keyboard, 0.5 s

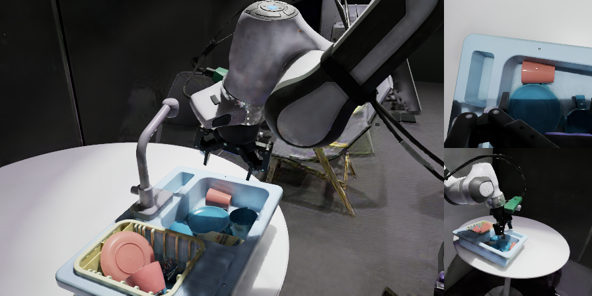R 10 341 616, -15 92 37, 94 25 -24, 83. Camera 497, 0 43 90, 100 0 0

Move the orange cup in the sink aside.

> a7 f38 w16 k1 q1 j1 x8
